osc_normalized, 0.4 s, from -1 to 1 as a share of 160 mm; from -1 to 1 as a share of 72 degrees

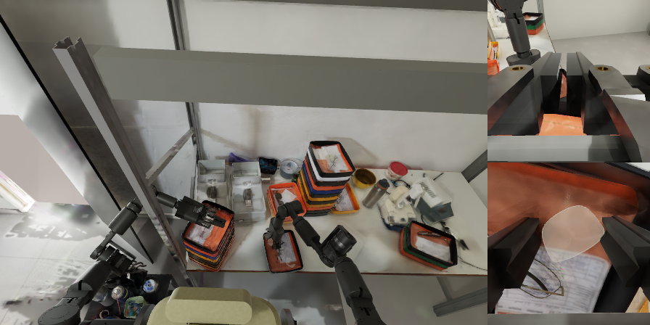R 514 -234 21, 0 2 -100, 92 39 1, 50. L 450 31 351, -22 -92 -31, -97 23 0, 4. Camera -56 -48 1344, 66 -1 -75, 3 -100 3

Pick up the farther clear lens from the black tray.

[-0.003, 0.002, 0.009, 0.004, 0.002, -0.001, 0.03, 0.000, 0.000, 0.000, 0.000, 0.000, 0.000, 0.85]
